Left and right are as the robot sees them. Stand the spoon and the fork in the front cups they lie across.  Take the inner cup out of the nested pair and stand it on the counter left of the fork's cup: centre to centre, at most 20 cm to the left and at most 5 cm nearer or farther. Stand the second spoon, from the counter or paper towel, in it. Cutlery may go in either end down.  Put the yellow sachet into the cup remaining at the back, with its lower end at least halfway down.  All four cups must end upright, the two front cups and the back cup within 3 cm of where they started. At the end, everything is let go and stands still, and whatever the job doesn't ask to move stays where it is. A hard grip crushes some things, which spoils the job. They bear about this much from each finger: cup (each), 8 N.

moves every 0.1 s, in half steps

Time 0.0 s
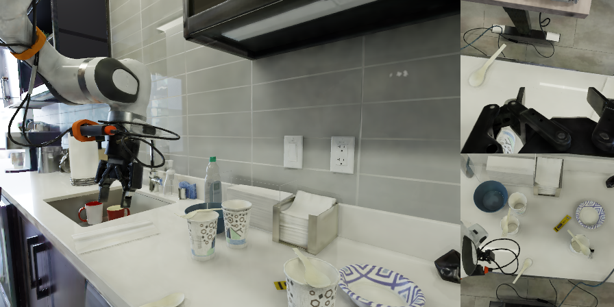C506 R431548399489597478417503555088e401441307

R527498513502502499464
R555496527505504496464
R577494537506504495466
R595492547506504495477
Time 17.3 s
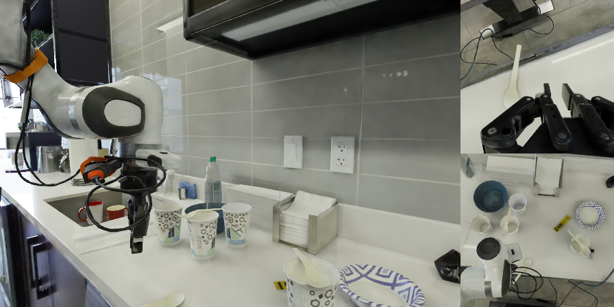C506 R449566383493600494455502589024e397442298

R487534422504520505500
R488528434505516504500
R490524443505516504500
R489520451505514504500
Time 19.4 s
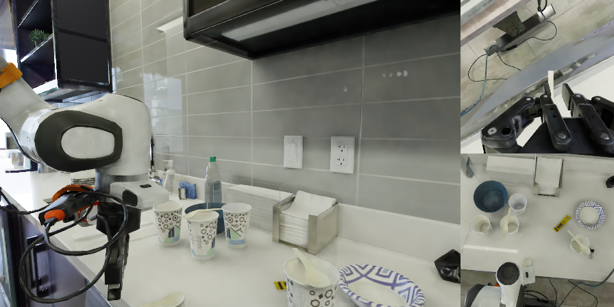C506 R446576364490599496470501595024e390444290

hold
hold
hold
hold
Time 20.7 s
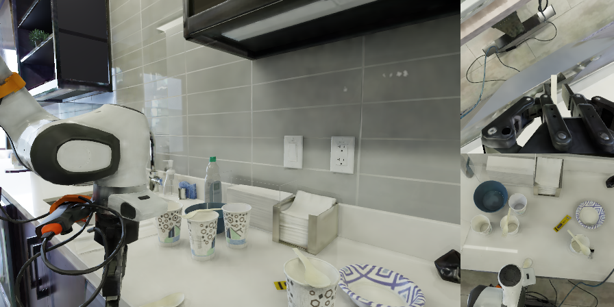C506 R446581362490599496470500595024e392443292

R500538507
R502536509
R499534508
R499532508
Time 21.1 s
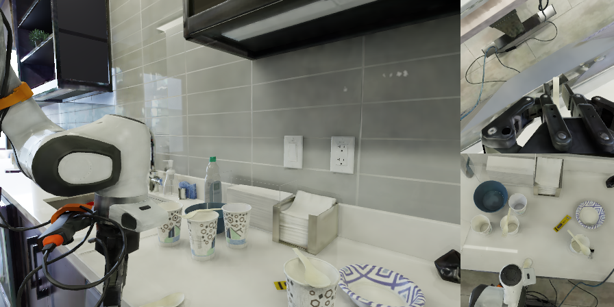C506 R446585362490599496470500595024e396442296

R499530508
R497528510
R497526510
R497520510
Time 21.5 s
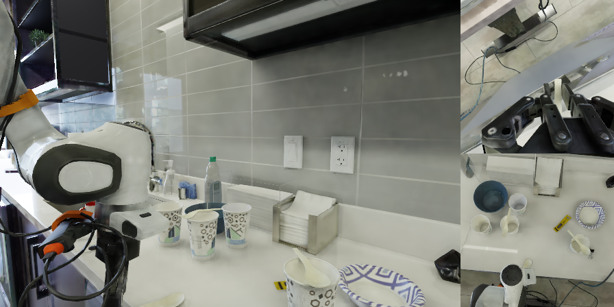C506 R446588362489599496470500595024e398442299

R497514510
R497510510
R498508511
R498508511
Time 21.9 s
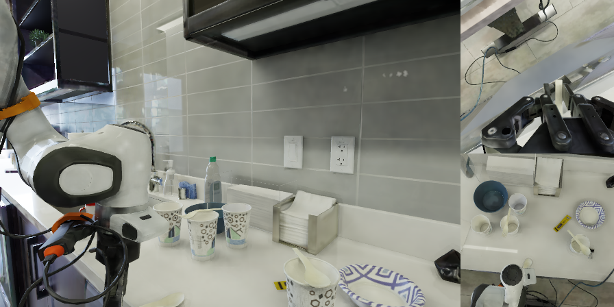C506 R446589362489599496470501595024e399441300

R498508511
R497506510
R496504508
R496502505
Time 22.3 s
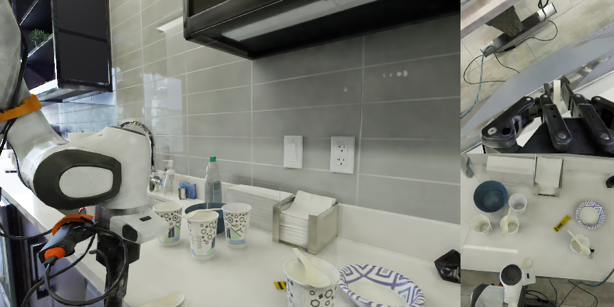C506 R446590363490599496469500595024e400441301

R498500504
hold
hold
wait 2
R501498502500502500477
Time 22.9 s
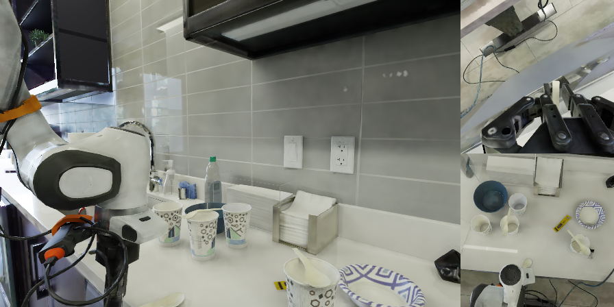C506 R445590363490599496469500595022e400441301

R501498502500502500477
R501498502500500500479
R500498500500500500490
R500500500500500500491
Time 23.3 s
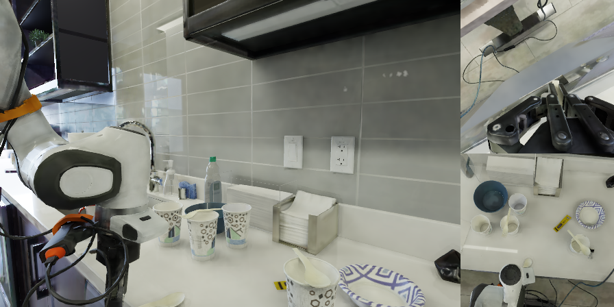C506 R446590364490599497469500595009e399441301

R499500498500500500491
R499500498500500500491
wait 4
R500468503
R499436506500502503491
R493398525497502512491
R491368542496504518491
R488352554495506524491
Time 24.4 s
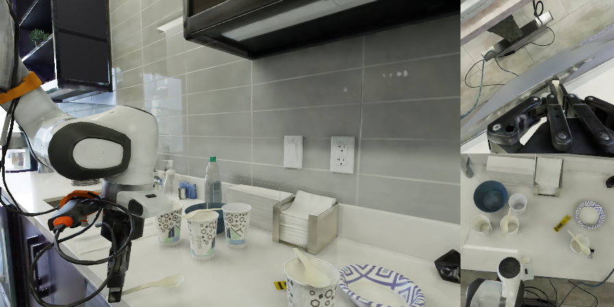C506 R445580366485599495470500595009e396442296

R487348560496506528491
R485352561494506529491
R488356561494506532491
R489360563492506533491
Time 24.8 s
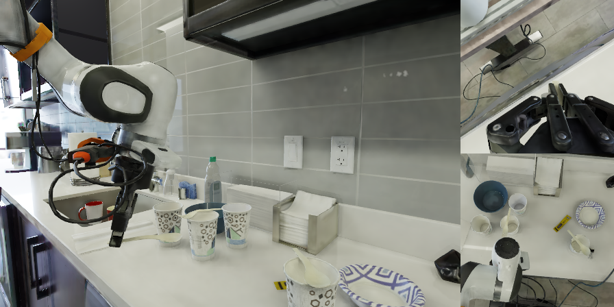C506 R442558376473596494473498596009e394443293

R492362566491506534491
R494376579487506537491
R494386592487506540491
R495420601487506540491
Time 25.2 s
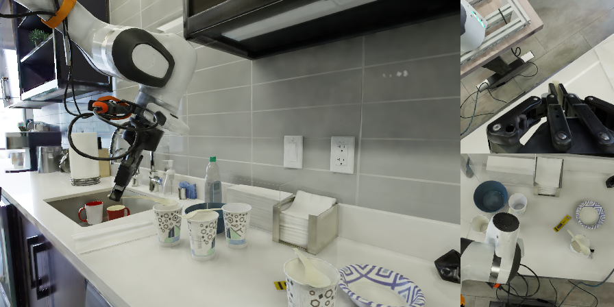C506 R438536388456589493477496597009e400442300

R498448604486506538491
R499470603485506536491
R506484572487504527491
R506492572489504526491
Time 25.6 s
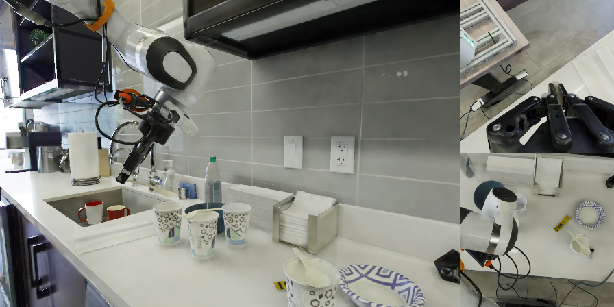C506 R435531400443582491479496598009e409442312

R502492576490504527491
R497488587490504530491
R503490568491504522491
R504494572490504523491
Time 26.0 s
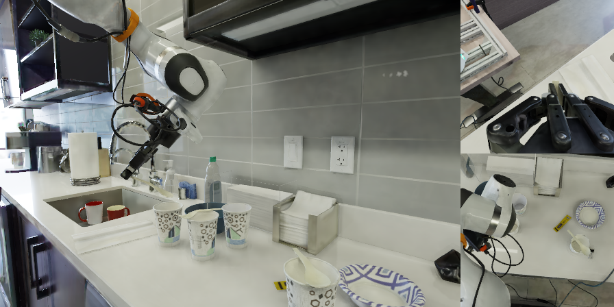C506 R433531412432573490482496598009e418445324

R501494579489504526491
R500492584490504527491
R505496571491502522491
R507498562492502519491
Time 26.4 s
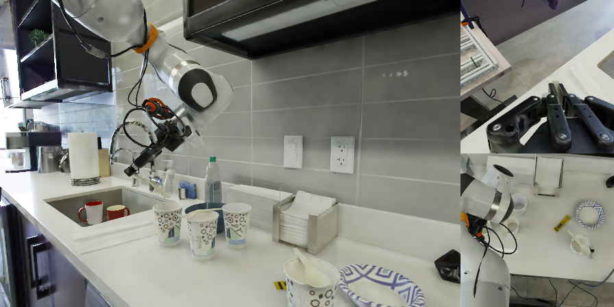C506 R431530423424564490484497599009e424450333

R506496555492502516491
R507492550494502515491
R508492544492502513491
R509492536494502512491
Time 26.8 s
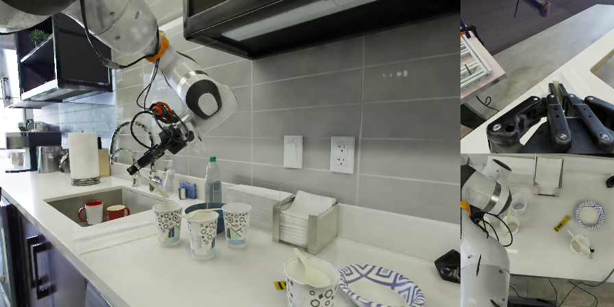C506 R429530430420558490486498599009e428454340

R510494530494500509491
R511494524496500508491
R510494523495500506491
R511492522495502506491
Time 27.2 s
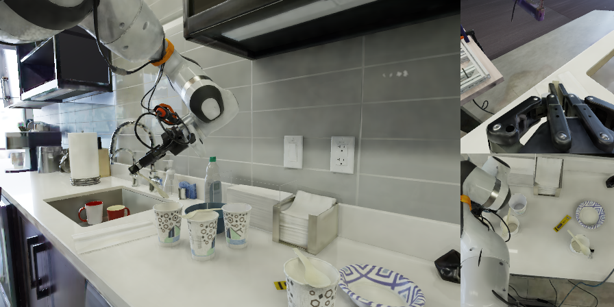C506 R429530433418556489486498599009e430456343

R511492522495502506491
R512494516495502506491
R512496509
R514496505
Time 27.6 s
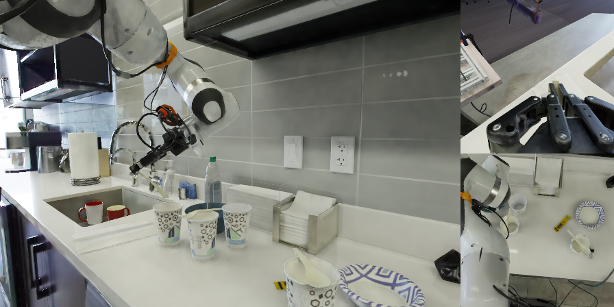C506 R429530436416554489487499599009e432458345

R514494502
R513494500
R513494500
R512496499
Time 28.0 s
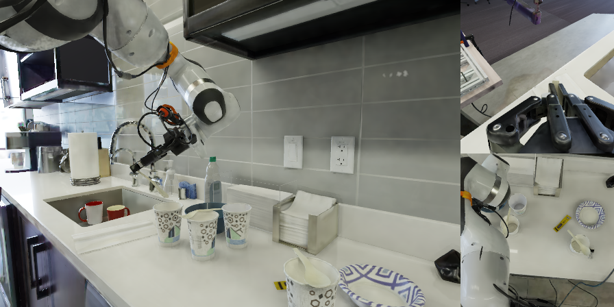C506 R429530436416553489486500599009e432459345

R512498499
R509500498
R506500498
hold
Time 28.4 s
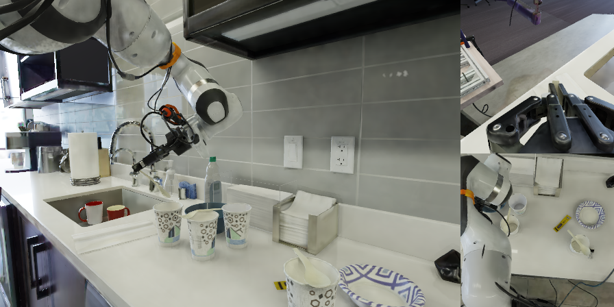C506 R430530436416552489487500599009e433459346

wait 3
R508526501500500510491
R520554503497500520491
R520554503497500520491
R526568505501498522491
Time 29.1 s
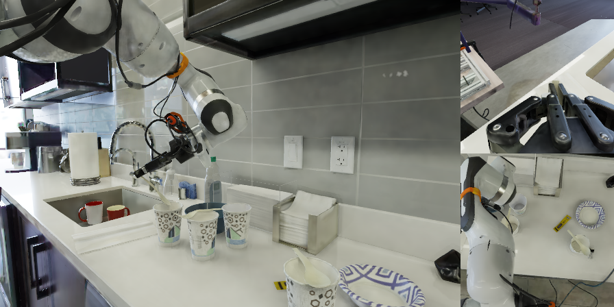C506 R432535436412547488488503599009e436463348

R528566507503498520491
R528560507504496519491
R520540507505496514491
R518532507506498511491
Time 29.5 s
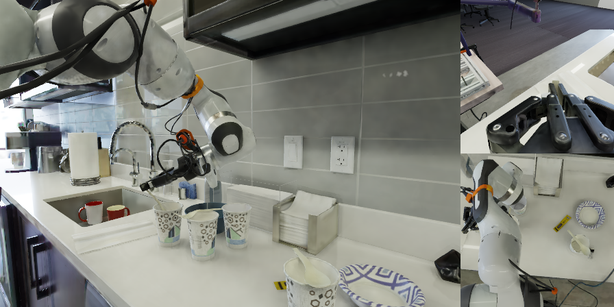C506 R435543436409539487488503599009e442470353

R514526509506498508491
R513524508506498508491
R512522506506498508491
R511522504506498508491
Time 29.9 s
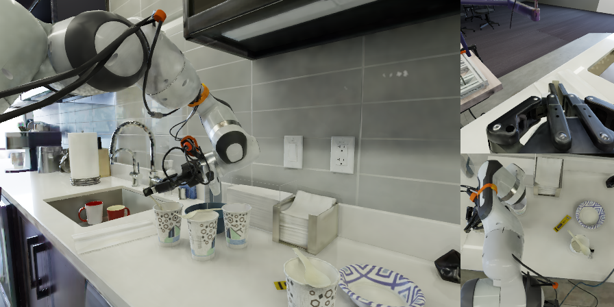C506 R437548437407536487488503599009e444474355

R510520503505498506491
R510518503505498506491
R510518503505498506491
R508514504506498505491
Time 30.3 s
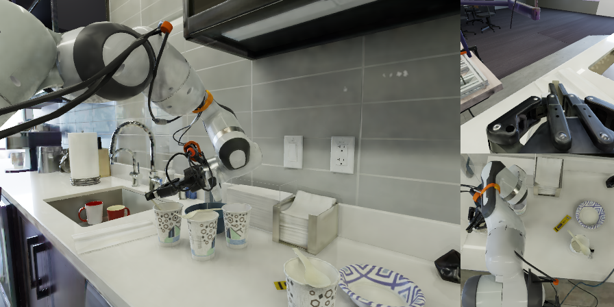C506 R438550437407534487488503599009e446477356

R505510504506498505515
R504504505508498504515
R502500503507498502515
R502498503507498502506
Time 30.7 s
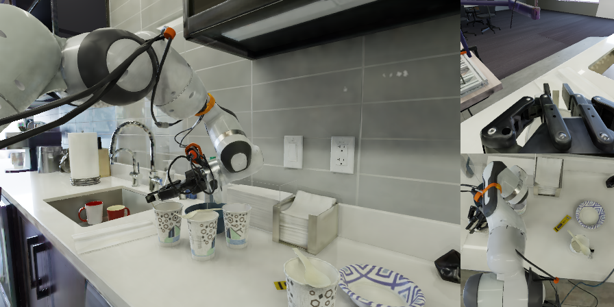C506 R439552437406533487487503599024e447478357

R501498502507498502500
hold
hold
hold
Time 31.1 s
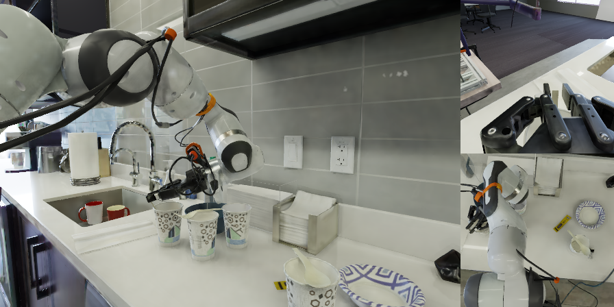C506 R439551437406532487487500599024e447478357

hold
hold
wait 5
R518466501501498484500
R537430500505496469500
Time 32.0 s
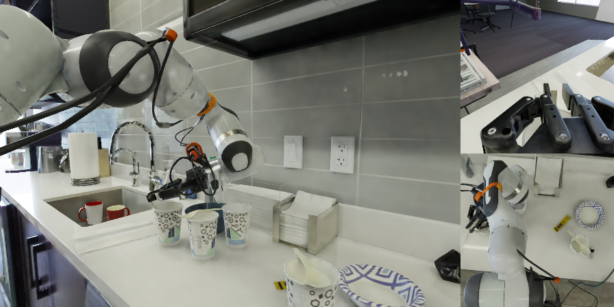C506 R440550438407534487486499599024e447478356

R560428490507486460500
R574436475509478456500
R581464465509470458500
R583492461511464462500
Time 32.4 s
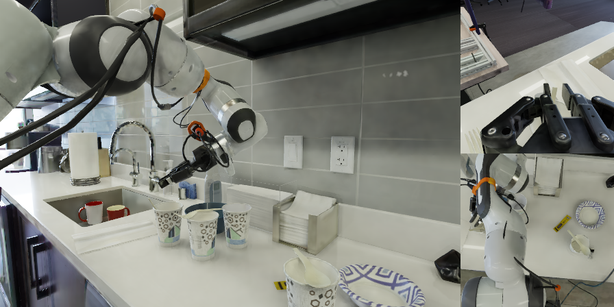C506 R450541436416551481476496597024e446475355

R586514461511460464500
R585522464511458467500
R588522467511456467500
R587520470511456467500
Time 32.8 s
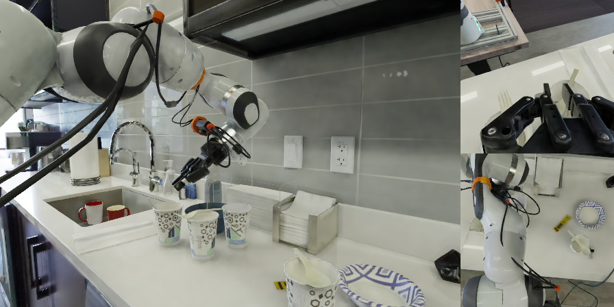C506 R462542430430565470457495590024e446477356

R583516474512458469500
R574512475511462472500
R564508479509466476500
R546508488506476481500
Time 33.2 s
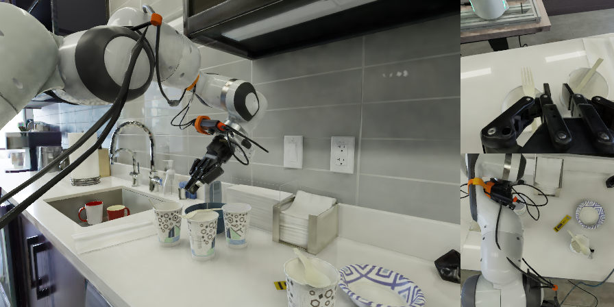C506 R472544426443573463442496581024e446477357

R540506490505480484500
R537508493505482484500
R537508493507484482500
R535506494505484484500
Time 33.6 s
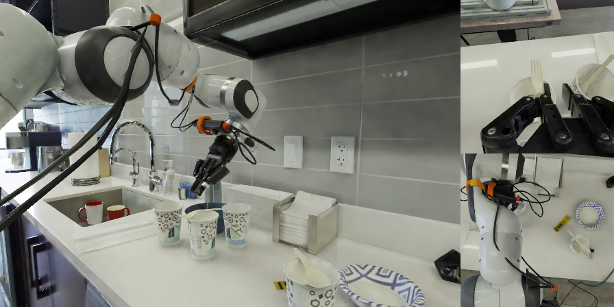C506 R476545425449577461436497577024e445477357

R531502492505486484500
R530500490505486484500
R530498490505486484500
R524496489505486486500
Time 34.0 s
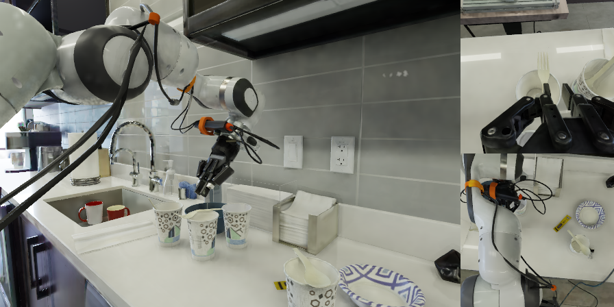C506 R479546424454579460432498574024e445477357

R516496488503490488500
R512496489503492490500
R509498488501494492500
R509498488501494492500
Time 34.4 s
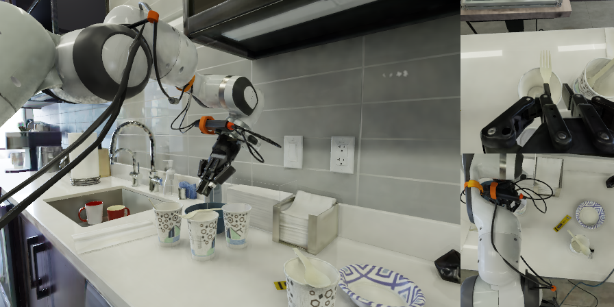C506 R480545424456580460431498573024e444476357

R507500490501494492500
R503498490500496493500
R497498490
R497502492
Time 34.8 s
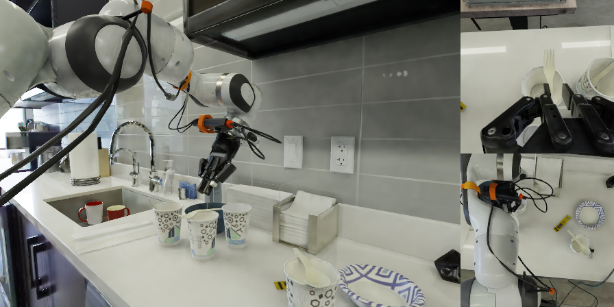C506 R481545424459582460430500571024e443474357

R498504494
R500506497
R503504500
hold
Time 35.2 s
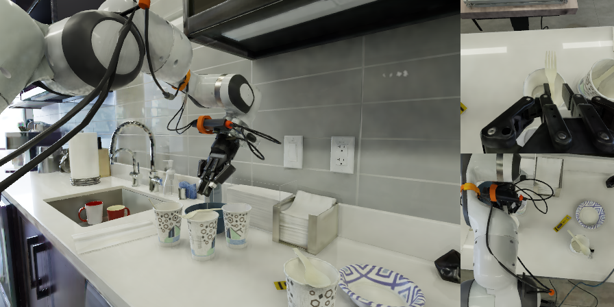C506 R481545422459582459430501571024e442473356

R501500504
R501500504
R501500504
R501500504
R501500504
R501500504
R501500504
R497518500
R492534496
R487546492501498502500
R484538489
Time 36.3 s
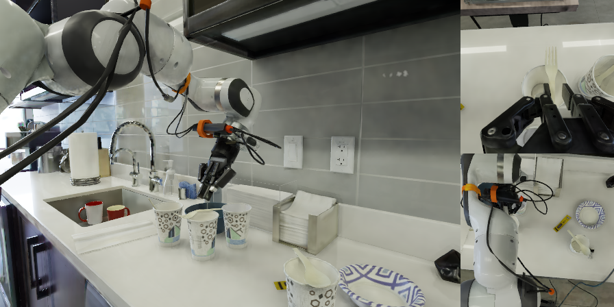C506 R481549423460582460430500571024e442473356

R482534486
R484526485
R484522485
R484518485
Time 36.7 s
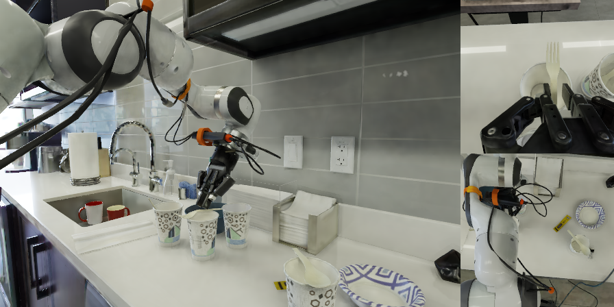C506 R480554422459582459429500571024e442473356

R484514485
R484514485
R484514485
R484510485
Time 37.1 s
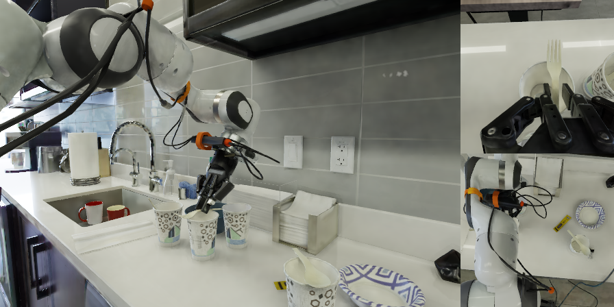C506 R480557422459582460429500571024e442473356

R485504486
R486500488
R487496490
R488496491
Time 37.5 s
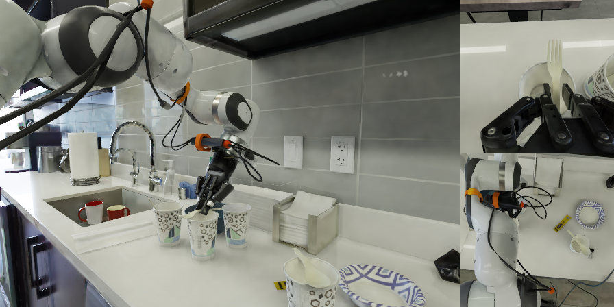C506 R479557421459582459429500571024e442472355

R488496491
R491498492
R492498493
R496500495
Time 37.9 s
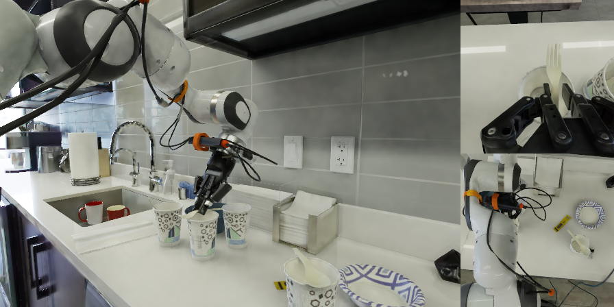C506 R478557420459582460429500570024e441471354

hold
hold
hold
hold
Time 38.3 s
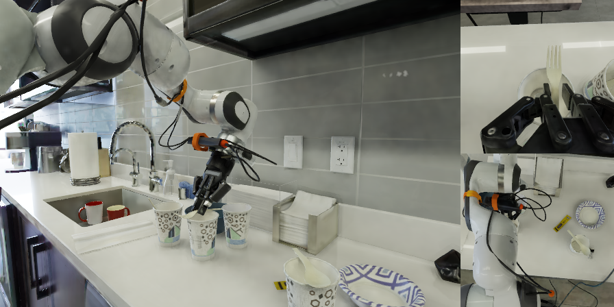C506 R477557420459582460429500570024e441470354

hold
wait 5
R502500503500500500476
R502500503500500500476
R502500503500500500479
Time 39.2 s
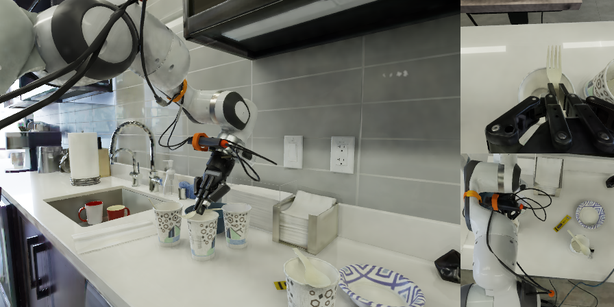C506 R478557420459582459429500570012e441470354

R502500503500500500488
R502500503500500500488
R502500503500500500488
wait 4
R489492496
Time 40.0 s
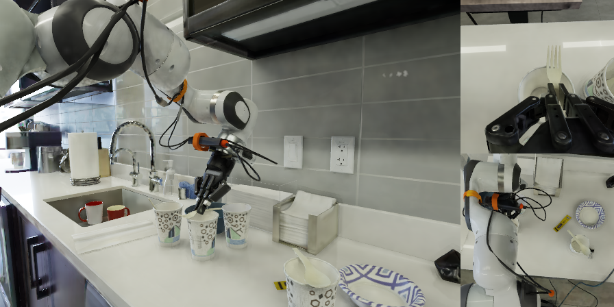C506 R478557420460582460429500570012e441470354

R478480491
R482456493505498494490
R488434494512498489490
R496430495522496479490
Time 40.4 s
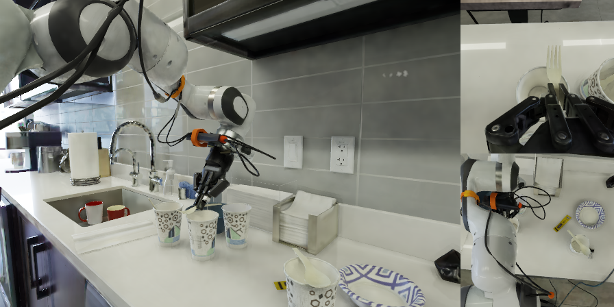C506 R478553422462584462428499570012e439468352

R502440496531494472490
R501456492538492467490
R498468484539490466490
R494476479539490466490
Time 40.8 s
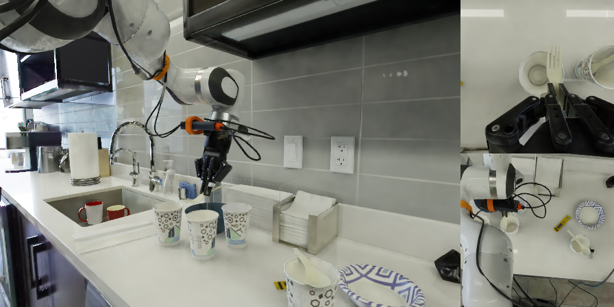C506 R482546427478595479425498567012e432458343

R494480475538490467490
R494482475539490466490
R494482475539490466490
R494482475539490466490
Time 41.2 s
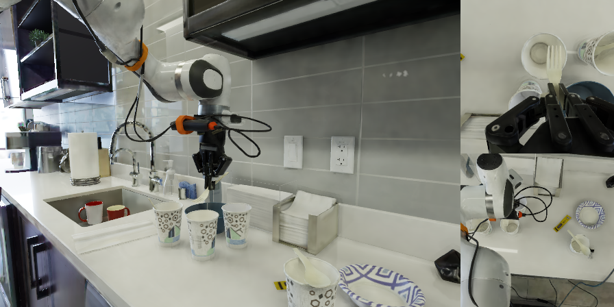C506 R486542429496600498422498562012e424449332

R494482475541490467490
R494484475541490467490
R494484475541492467490
R490490470528494477490
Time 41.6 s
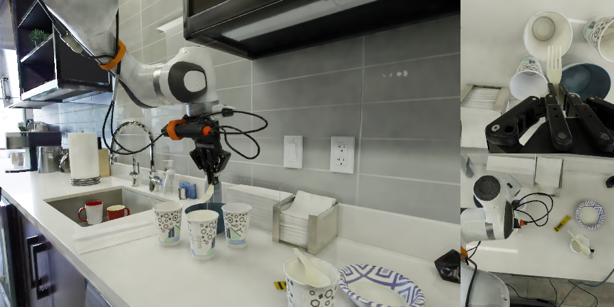C506 R488539431513597519418499558012e417444322

R484496465515498486490
R485500466508500494490
R487502472
R489504476
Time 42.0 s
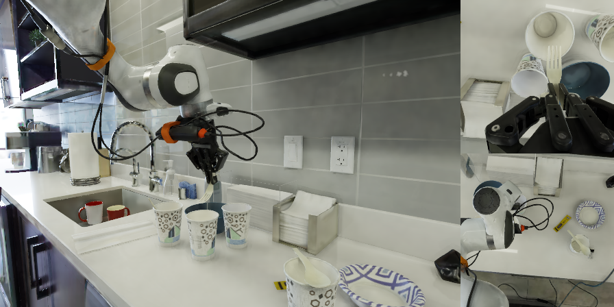C506 R487539430516596524418500557012e414443318

R490504477
R492504479
R494502482
R497500490
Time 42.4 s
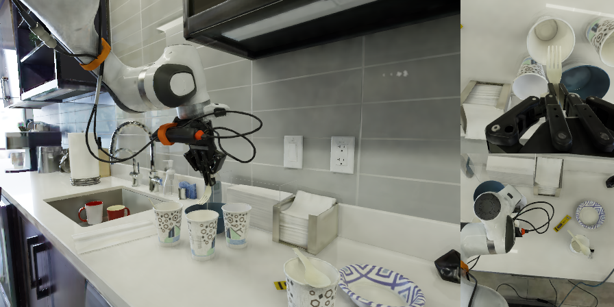C506 R486539427517596524418500557012e412443316

R498500497
hold
R499500506
R499502506
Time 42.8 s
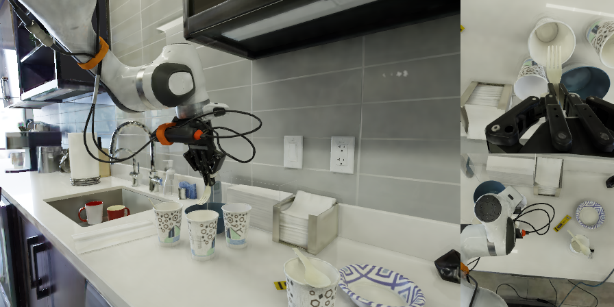C506 R486539426517595524418500557012e412442315

R499502506
R499502506
R501502504
R501502504
